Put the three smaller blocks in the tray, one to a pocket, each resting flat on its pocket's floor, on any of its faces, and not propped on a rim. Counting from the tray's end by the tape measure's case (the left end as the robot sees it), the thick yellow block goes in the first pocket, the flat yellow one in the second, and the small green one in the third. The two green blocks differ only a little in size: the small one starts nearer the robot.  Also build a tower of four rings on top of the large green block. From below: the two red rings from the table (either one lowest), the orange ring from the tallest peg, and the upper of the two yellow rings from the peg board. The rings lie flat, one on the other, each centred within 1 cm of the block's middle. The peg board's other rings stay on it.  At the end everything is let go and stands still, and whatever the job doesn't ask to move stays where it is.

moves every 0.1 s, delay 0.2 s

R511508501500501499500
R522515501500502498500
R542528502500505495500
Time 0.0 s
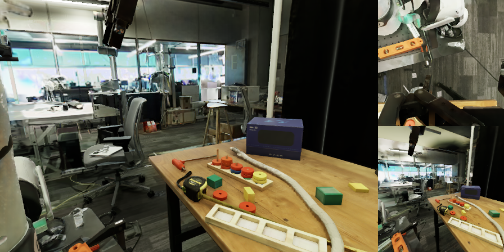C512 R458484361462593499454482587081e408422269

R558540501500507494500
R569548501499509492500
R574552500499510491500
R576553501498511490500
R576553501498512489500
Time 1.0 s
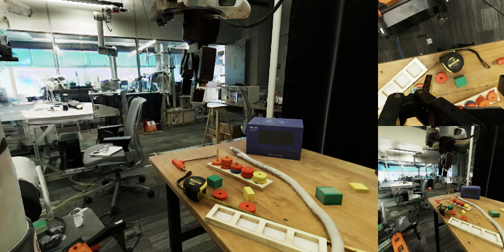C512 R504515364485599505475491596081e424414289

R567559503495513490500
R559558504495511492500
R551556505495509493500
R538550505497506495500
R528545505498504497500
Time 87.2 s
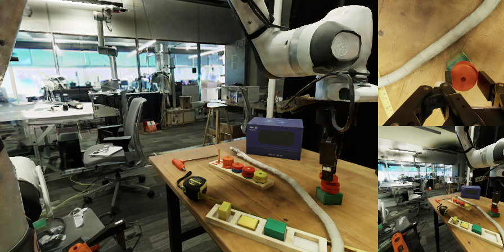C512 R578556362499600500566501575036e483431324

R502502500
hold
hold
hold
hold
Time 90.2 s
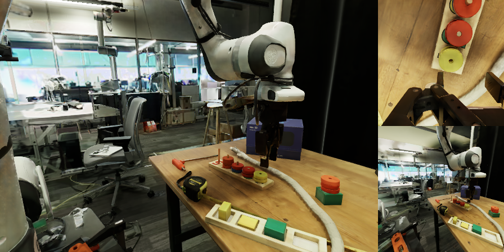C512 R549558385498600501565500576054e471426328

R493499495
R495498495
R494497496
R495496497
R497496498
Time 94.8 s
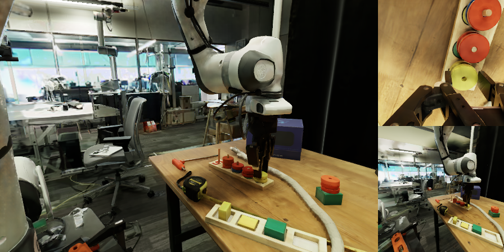C512 R546565384500600500566500575036e472427329

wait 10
R500495500
R500490500
R503480497
R506471495
R522467482
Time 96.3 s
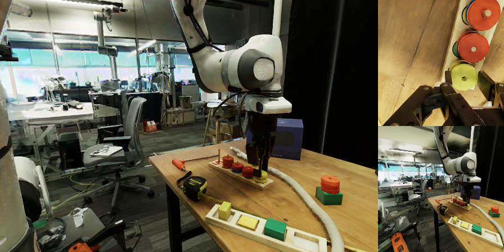C512 R546563384501600501566499575036e471426328

R537466471
R554469461
R565474457
R565482460
R563490465498500502490
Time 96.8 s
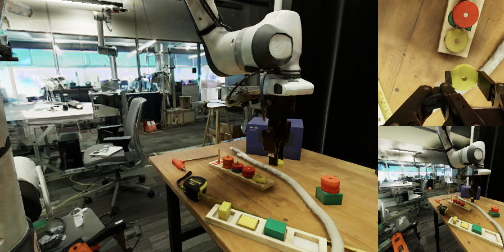C512 R558551374502600502566498575036e471424323

R554504473498500502490
R548515480498500503490
R534524490497499503490
R523528496497499502490
R515523501498500502490
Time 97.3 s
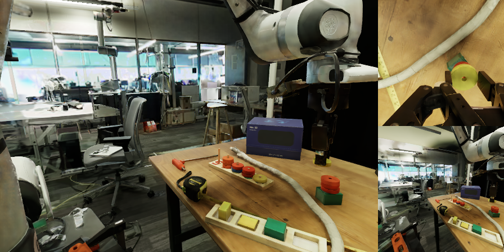C512 R576549361501600502566498575036e477426321

R511515503
R511508504
R510504503
R509504503
R508504502
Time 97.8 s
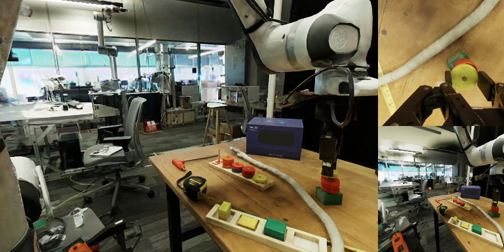C512 R578553362500600501566499575036e481430323

R505505500
R503503499
hold
R498499499
R497498500
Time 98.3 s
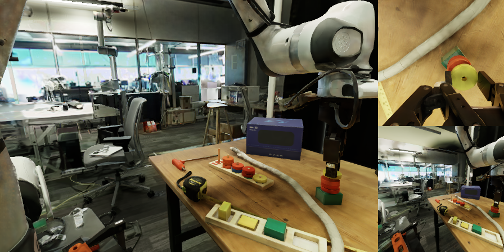C512 R580555362500600500566499575036e483431324

R497498500
R497498500
R498498500
R498498500
R498498500
R498498500
R498498500
R498498499
R498499499
R498500499
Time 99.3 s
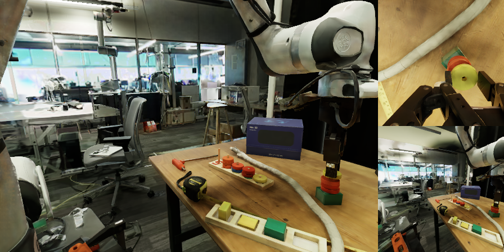C512 R580554362500600500566500575036e483431324

R498500499
R498501499
R498501499
hold
hold
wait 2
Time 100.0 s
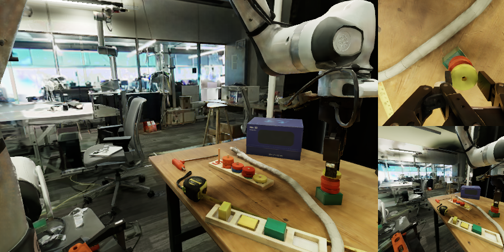C512 R579554362500600500566500575036e483431324

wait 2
R501503501
R502505501
R502505501500500500519
R502504501500500499519
R503504501500499499519
R503504501500499499512
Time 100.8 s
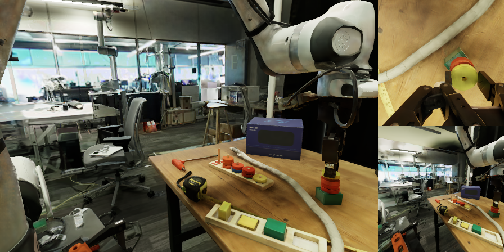C512 R579554362499600500566500575042e482431324

R504503501
R504503501
R504503501
R504503501
R503503501
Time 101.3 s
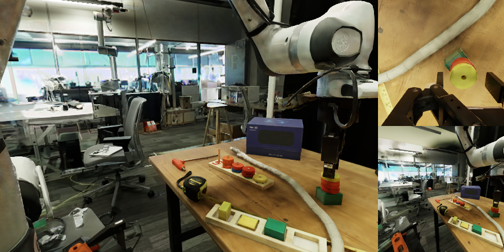C512 R579555362499600500565500576055e482431324

R503503500
R502502500
R501501500
hold
hold
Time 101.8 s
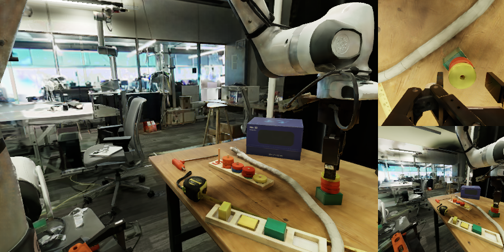C512 R579555362500600500565500576055e482431324

hold
R501492500
R501485500
R501470500
R500456500
R497446498
R494441497
R493455495498500502500
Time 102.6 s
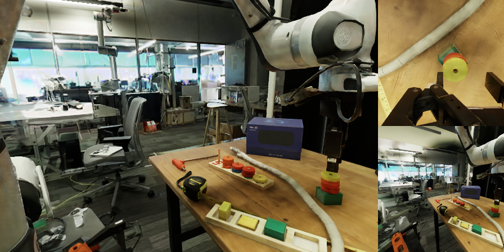C512 R581548363502600502565497576055e481429323

R493472494497500502500
R493487493497501502500
R494496494496501502500
R494498494496501502500
R495498494496501502500
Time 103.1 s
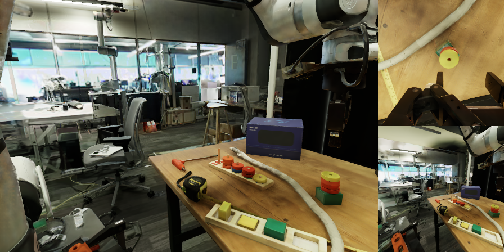C512 R581537363502600503565497576055e477426320

R496497496497501502500
R498496498
R500496499
R501497500
hold
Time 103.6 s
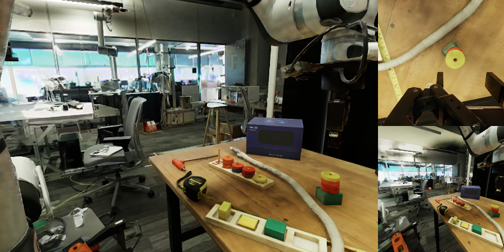C512 R579537362500600500565501576055e477426320

hold
hold
hold
hold
hold
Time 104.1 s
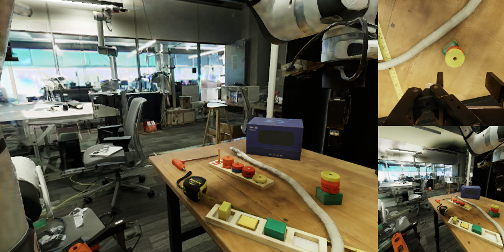C512 R580536362500600499565501576055e477426320

hold
hold
hold
hold
hold
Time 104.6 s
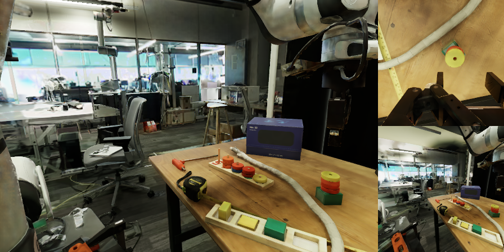C512 R580536362500600499565501576055e477426320

hold
hold
hold
hold
hold
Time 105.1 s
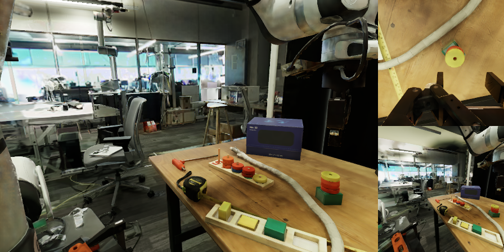C512 R580536362500600499565501576055e477426320

done
